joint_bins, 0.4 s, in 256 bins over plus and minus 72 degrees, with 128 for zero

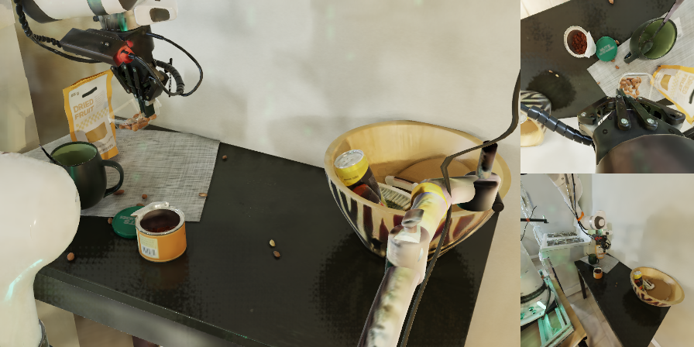R joints 7 11 1 -125 -10 139 38, 567 66 190, 6 -10 -99, 39 92 -7, 3. Camera -431 -441 761, 81 24 -54, 28 -96 0

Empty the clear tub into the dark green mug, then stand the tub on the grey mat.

131 126 129 125 121 130 132 0
